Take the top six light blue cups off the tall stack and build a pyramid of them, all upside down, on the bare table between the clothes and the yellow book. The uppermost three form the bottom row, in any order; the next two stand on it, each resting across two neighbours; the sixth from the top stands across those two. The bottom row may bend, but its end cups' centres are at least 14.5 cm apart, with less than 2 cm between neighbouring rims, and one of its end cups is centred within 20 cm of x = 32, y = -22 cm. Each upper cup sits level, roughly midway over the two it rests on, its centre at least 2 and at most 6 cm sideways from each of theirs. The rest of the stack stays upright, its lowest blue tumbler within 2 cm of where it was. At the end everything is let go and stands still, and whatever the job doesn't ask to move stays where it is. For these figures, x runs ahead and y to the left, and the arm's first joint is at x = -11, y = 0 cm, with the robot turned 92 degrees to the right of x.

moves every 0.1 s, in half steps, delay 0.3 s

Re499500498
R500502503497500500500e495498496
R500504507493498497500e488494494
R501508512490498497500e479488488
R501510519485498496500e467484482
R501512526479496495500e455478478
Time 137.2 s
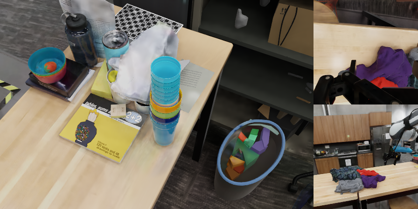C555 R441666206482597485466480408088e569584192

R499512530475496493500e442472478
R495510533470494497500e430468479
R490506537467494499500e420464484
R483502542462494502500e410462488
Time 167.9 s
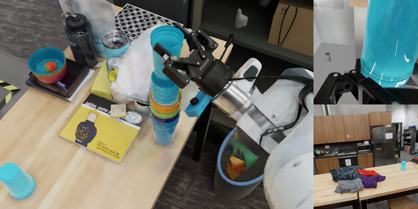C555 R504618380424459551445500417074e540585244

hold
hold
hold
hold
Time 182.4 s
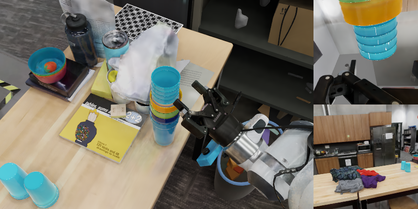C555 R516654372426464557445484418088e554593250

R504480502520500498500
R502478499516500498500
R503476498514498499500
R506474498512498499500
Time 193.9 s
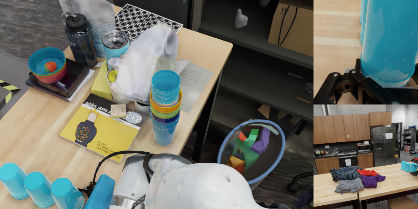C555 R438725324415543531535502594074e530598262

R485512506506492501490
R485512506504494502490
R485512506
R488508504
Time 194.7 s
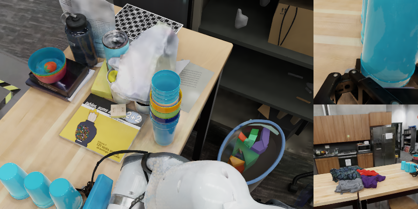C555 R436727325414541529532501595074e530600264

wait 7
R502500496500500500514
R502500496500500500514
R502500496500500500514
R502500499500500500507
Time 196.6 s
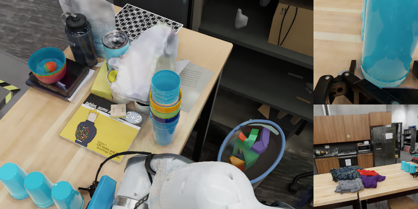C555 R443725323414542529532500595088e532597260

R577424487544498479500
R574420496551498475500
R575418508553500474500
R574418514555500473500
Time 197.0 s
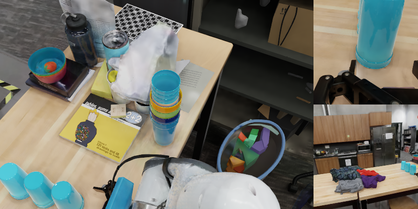C555 R455719321416543534531486594088e533589251

R574420521556502475500
R574420524557502474500
R571422527557502474500
R571422530557502474500
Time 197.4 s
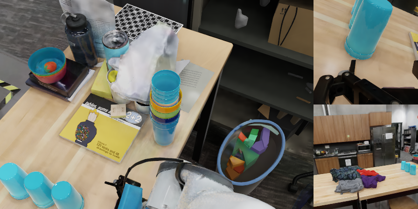C555 R464711323421544543527462589088e530582242

R571422533557502474500
R569422534557502474500
R567422535557502474500
R566424537559502475500
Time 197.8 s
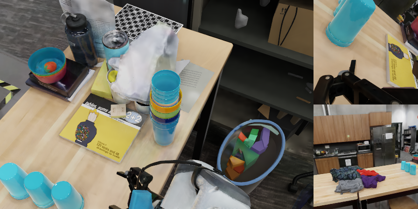C555 R474702328426541554520437575088e527577233

R564424538557502476500
R565426539556504475500
R565426542556504475500
R563426543557504474500
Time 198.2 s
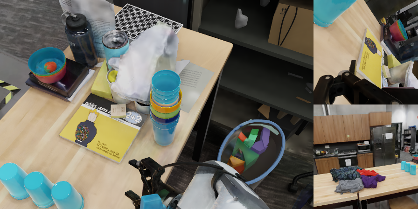C555 R484694334430533563510417555088e526575227

R561426544557502474500
R560428546557502474500
R559426551557502474500
R557426555557502474500
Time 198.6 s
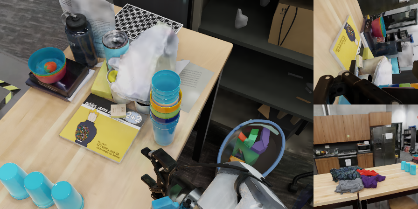C555 R493685340434524571499405531088e526575225

R556428561557502474500
R553430563556502475500
R551436567556502475500
R550438570556500475500
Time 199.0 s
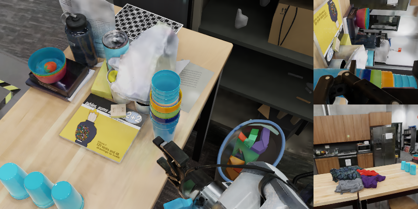C555 R502676345437512576486401504088e528575225

R546444571556500475500
R543448570556498475500
R537454565557498474500
R530458562556496472500
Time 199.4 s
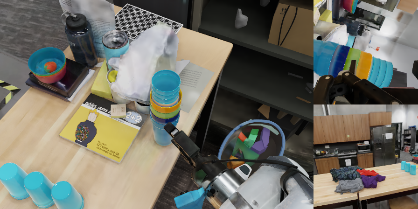C555 R510666354438498579472407475088e534576229

R524464557556496472500
R519468553556496472500
R513472549557498474500
R511474546557498474500
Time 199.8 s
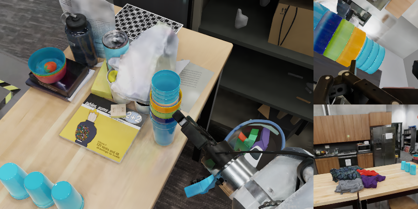C555 R515661361437486576460421453088e540580235

R506478540557498474500
R504478536557496474500
R500480534557496474500
R500480534557496474500
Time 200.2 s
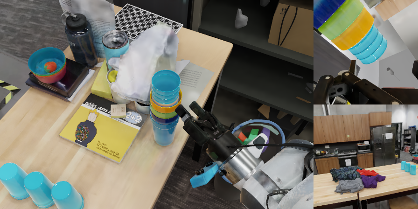C555 R517659366435476572452439437088e545584241

R498482528543496481500
R495484528545496480500
R493484527548496478500
R490482524539496482500
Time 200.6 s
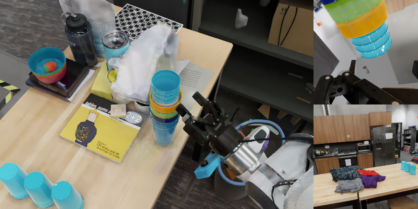C555 R518658369431468565447462424088e551589247

R491484521543496481500
R490484520546496479500
R492484516540496484500e503530532
R493486515527498490500e499522526
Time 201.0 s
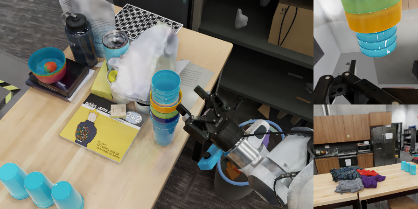C555 R518658371428463558444481419088e554594251

R494486512518498494500
R491484509512496496500
R493480507509496496500
R493480507508496497500
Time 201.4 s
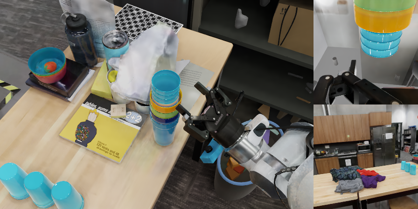C555 R517658372425460554444495418088e555597254

R494484505508498497500
R495490503
hold
hold
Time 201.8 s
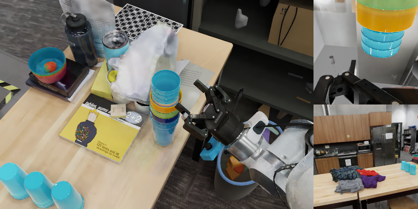C555 R517656373424460551444499417088e554598255

hold
hold
hold
hold
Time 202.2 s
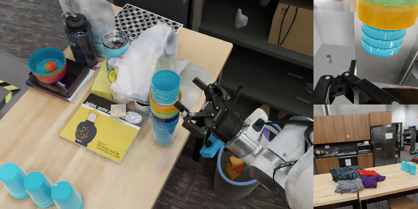C555 R517656373424459551445500417088e554598255

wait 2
R479494512
R460490526
R442490539
R431494552
R444498552496504501500
R459502546497506502500
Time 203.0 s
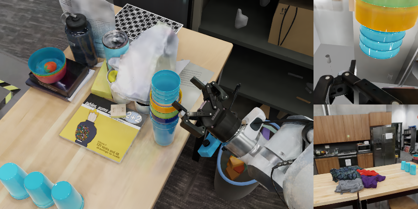C555 R511654374423459548447501415088e553599257

R483502534497508502500
R498504528497508502500
R506504523497508502500
R505502521496508501500
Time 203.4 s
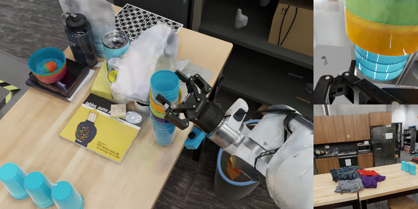C555 R504654378422459547448501415088e551600259

R504502519496508501500
R503500518496508501500
R502500513497506502500
R500498507
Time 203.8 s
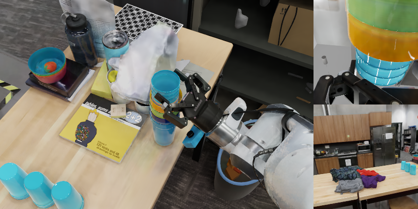C555 R504654379422459548447501415088e551600259

R502498503498502501465
R504500499498502501465
R503500498498500501467
R503500498500500500478
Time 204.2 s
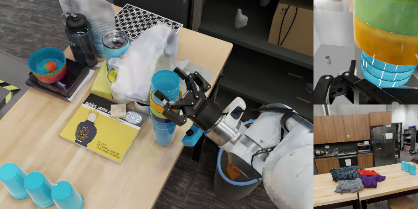C555 R504654381424459550445500417085e551600259

R502500496500500500478
R502500496500500500478
R502478496
R499456496
R499418496
R498386494
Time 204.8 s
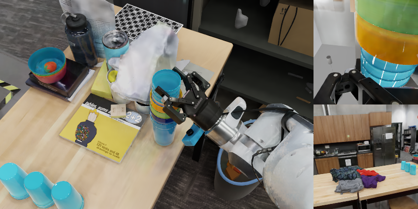C555 R505654381424459551444500417074e550599258

R497366492e454428439
R496362491495498496490e449426433
R493388487493500497490
R492418486493500497490
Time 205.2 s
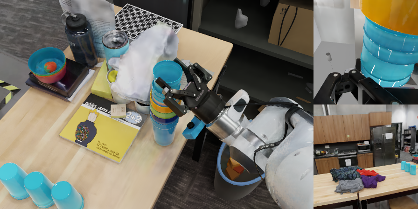C555 R506642382425457550444501417074e549596255

R495456486493500497490
R496482488
R499496491
R498500494
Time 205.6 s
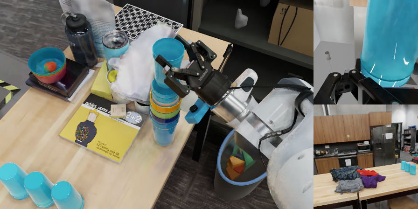C555 R505626382424458550445501417074e545589249

R498498494
R495494494
R497492495
R498492494
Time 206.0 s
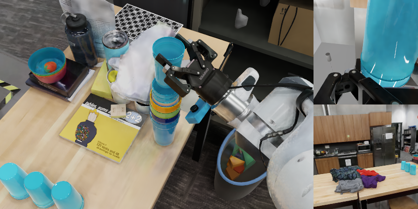C555 R505627381424459551444499417074e544588248

R500496497
hold
hold
R500504503
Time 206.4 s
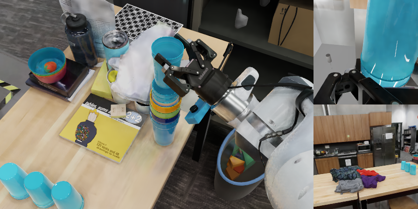C555 R505625380424460551445499417074e543587247

hold
hold
hold
hold
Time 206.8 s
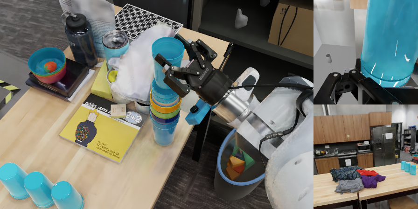C555 R505626380424460551445498417074e542586246

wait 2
R485500493486500508490
R471498484472500515490
R448496469460500519490
R432494453454500521490
R422494443451500521490
R422496436448500520490
R425502433448500520490
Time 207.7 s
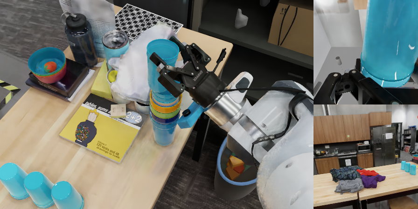C555 R499626380428461557446480418074e539584243

R427506432448500520490
R429510435449500522490
R430514437449500522490
R430518440451500521490
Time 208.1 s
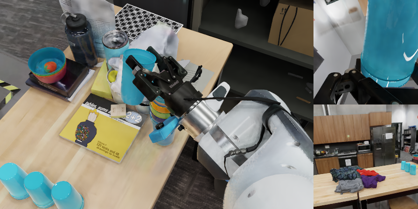C555 R485627372432470567451451428074e529578232

R432520443451500521490
R432522446452500522490
R433522447450500523490
R432526450450500523490
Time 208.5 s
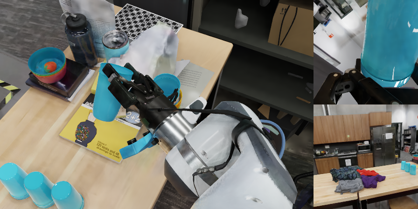C555 R475630366435479573457431442074e523575223

R433526452452500522490
R435528453452500522490
R435530458452500522490
R436534459452502522490
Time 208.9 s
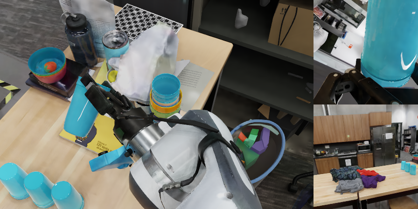C555 R463634360437490577467414462074e518573216

R436536462453502524490
R434536466453502524490
R435536471451502525490
R435536475450502523490
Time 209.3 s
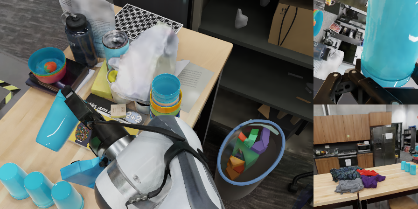C555 R452641353437503578478404485074e515573212

R433540479450502523490
R434544483451500525490
R433550486451500525490
R434556491450502526490
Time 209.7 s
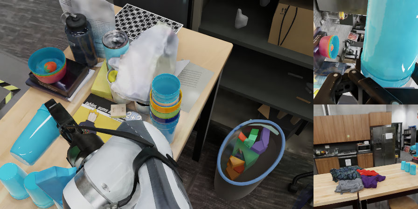C555 R442647347436514576490401510074e514573212

R434560491449502525490
R434562491449500525490
R435564492449500525490
R437566494450500523490
